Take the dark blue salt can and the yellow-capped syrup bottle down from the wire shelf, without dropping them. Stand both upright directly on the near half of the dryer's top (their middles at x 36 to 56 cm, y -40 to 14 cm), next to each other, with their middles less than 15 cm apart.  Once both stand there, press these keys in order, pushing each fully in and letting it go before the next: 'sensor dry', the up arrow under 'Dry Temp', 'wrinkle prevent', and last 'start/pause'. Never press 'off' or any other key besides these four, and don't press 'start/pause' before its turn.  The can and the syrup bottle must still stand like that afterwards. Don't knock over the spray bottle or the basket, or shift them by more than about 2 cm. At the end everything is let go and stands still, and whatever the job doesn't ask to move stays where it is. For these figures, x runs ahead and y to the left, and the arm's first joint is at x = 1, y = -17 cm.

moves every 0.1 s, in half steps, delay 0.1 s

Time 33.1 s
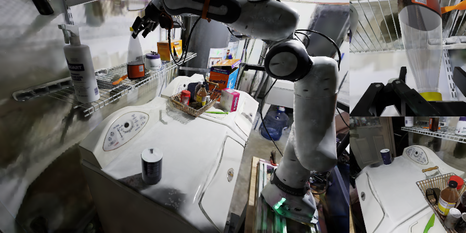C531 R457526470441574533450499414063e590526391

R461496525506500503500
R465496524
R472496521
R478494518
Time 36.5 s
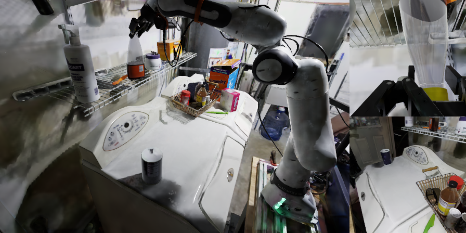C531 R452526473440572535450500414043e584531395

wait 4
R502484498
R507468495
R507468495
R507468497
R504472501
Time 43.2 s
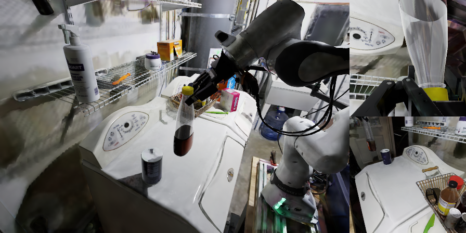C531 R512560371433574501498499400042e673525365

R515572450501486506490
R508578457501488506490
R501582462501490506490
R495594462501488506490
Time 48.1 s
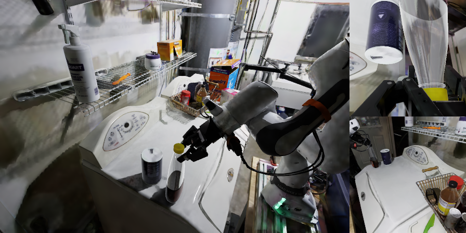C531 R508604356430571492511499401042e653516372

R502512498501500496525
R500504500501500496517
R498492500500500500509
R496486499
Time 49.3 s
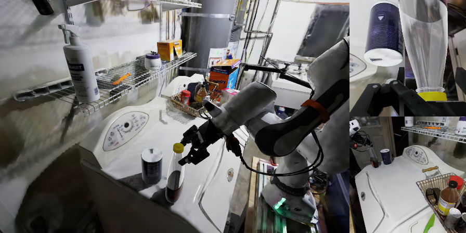C531 R507605356431572491512499401067e653516372

R555432512502502500500
R565418520502504502500
R560428548502512502494
R552444573502518502494
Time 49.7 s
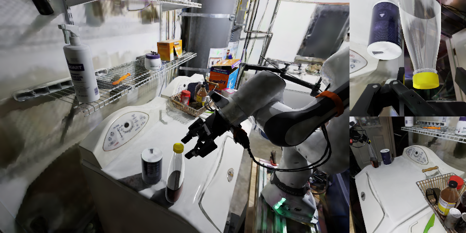C531 R513596357431572491512499401066e665521371

R543464585502522500500
R529480595502526500494
R520488599502528498494
R513490604502530498500
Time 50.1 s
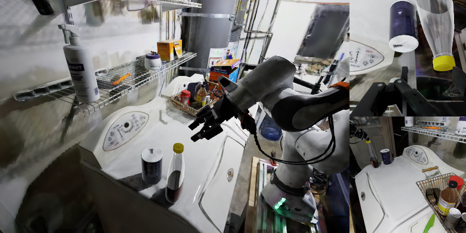C531 R518588368430571497503499400057e676527367

R495498603502528498492
R477502601502528498492
R462504597500526498494
R437514586501522496488
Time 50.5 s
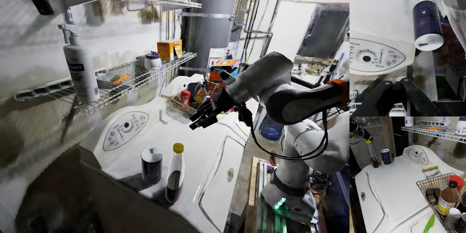C531 R519587382430572506491499400047e676528362

R414522578500518498488
R400532569500516498488
R391540563500512498488
R385544558500510498491
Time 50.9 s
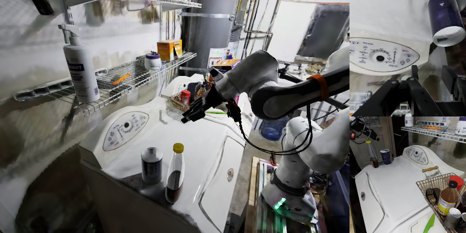C531 R511588391432572511484500401033e665521361

R382544553500510498494
R409534542500508498500
R409534540500508500490
R407534540500506500490
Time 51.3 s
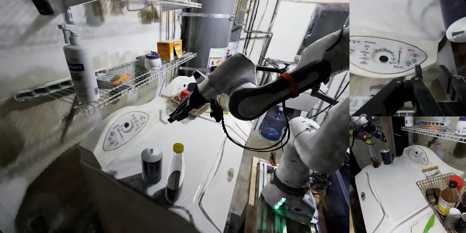C531 R499593397434574513481500402024e647515364

R399536542500506500494
R418532536500506500500
R412536536500506502488
R407540538502506502488
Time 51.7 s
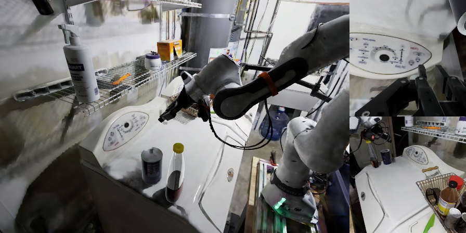C531 R489596401435575513480499402015e635513368

R399544540502506502489
R416538533
R411542530
R407544529
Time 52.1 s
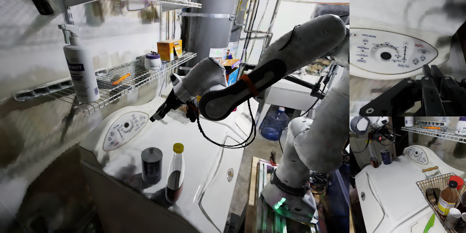C531 R479600405435575514479500402003e622513371

R396546531
R416540525500504502490
R412544526
R406548525
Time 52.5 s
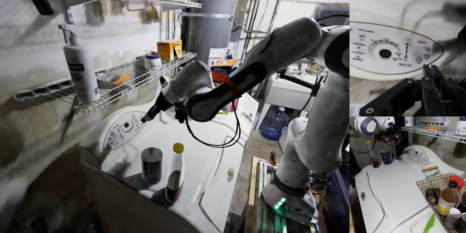C531 R469604408436575515478500402002e611514375

R403548527
R416546523
R424544524
R431542522
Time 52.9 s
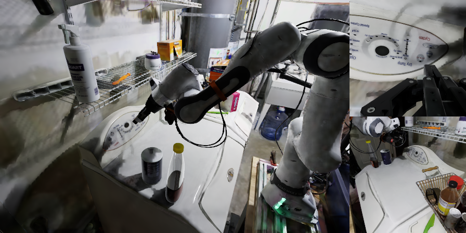C531 R459608411436576515478500402000e601518378

R437538519
R444536516
R451534513
R455532510
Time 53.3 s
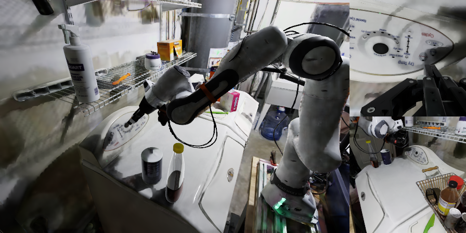C531 R453610413436576515478500402000e595521380

R460530509
R462530507
R464530506
R466530506
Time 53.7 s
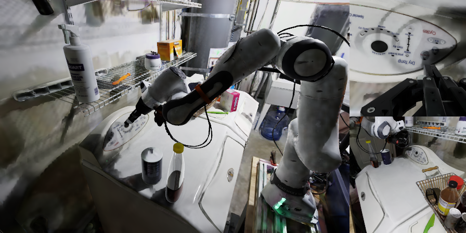C531 R449612414436575515478500403000e592522381

R473528505
R477526504
R481524503
R484522501
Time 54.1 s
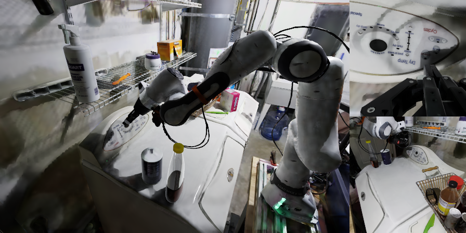C531 R447613414436575515478500403000e590524382

R486522499
R486522499
R488520500
R490514500
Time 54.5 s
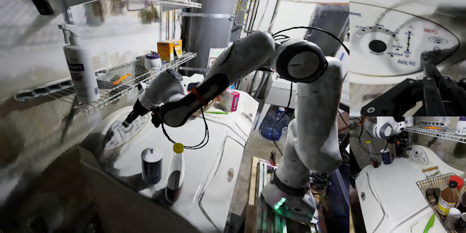C531 R446614414436575515477500403000e589524382

R493506503
hold
R500496502
R502494500
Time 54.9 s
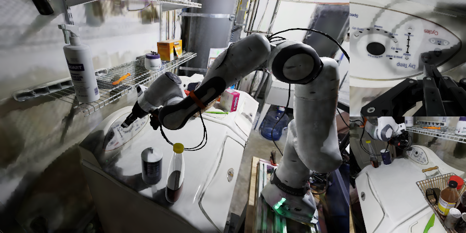C531 R445616415435575515477500403000e587525382

R504496499
R504498499
R504500499
R504500499
R504500499
R504500499
R504500499
R504500499
R504500499
R504500499
R504500499
R504500499
R504500499
R493520493
R480538486
R467558482
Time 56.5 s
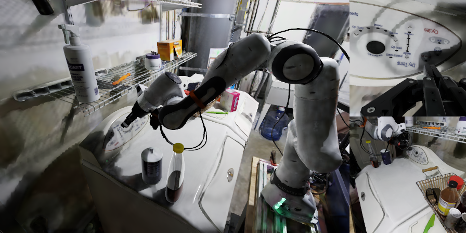C531 R445616414435575515477500403000e586526382

R455568481
R453556489
R449544501
R447532510
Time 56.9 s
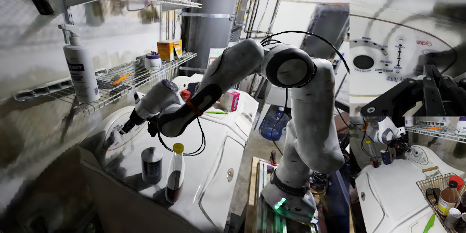C531 R443624410436576515477500403000e582528381

R446524516
R445522520
R450520519
R454520518
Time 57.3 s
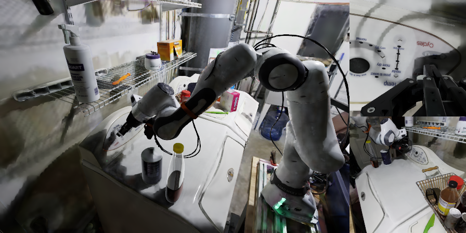C531 R439627411436576515477500403000e578532382

R458518517
R462516517
R466514516
R468514516
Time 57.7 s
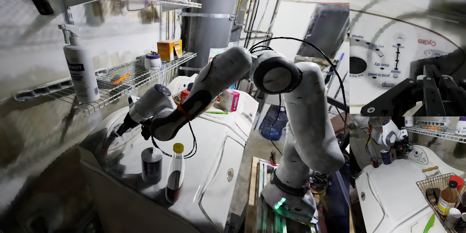C531 R436628412436575515477500403000e575534383

R470514517
R470514517
R471514515
R471514515
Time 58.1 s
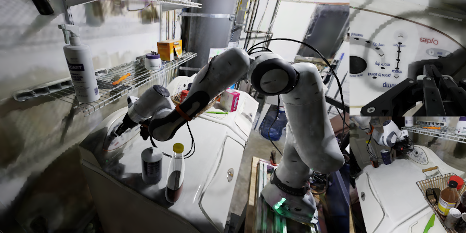C531 R434629413436575515477500403000e574535383

R473514513
R477512512
R480512510
R480510508
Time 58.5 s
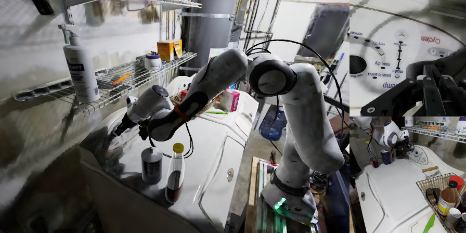C531 R433630414435575516476500403000e573536383

R482510509
R482510509
R484510507
R487508504
